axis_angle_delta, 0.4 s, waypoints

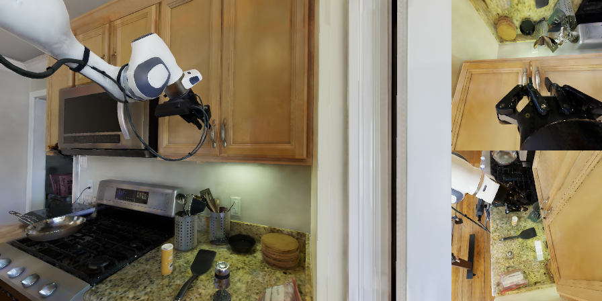R 664 -72 623, 81 -7 -58, 8 100 0, 39. Camera 48 -461 519, 90 43 1, 43 -90 2

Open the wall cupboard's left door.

position: 7.9 0.7 -1.9; rotation: -0.20 -0.70 0.69 0.9; gripper: 3.9
